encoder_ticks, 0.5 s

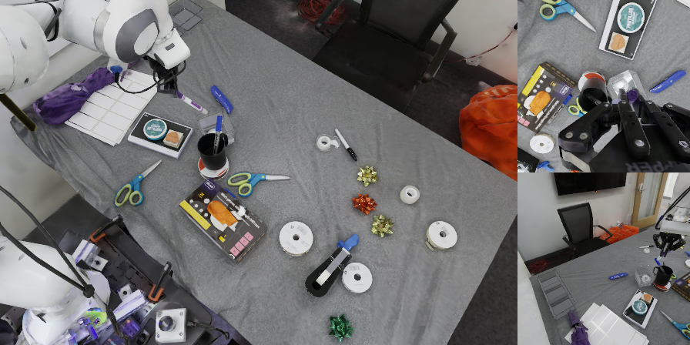R joints 29 0 -15 -123 1 125 67, 527 137 301, 1 2 -100, 81 58 2, 14. Camera 193 -443 1052, 35 29 -89, 64 -77 0
2381,2052,1877,649,2056,3470,2805,14

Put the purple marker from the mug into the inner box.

2364,2206,1892,756,2094,3498,2600,1
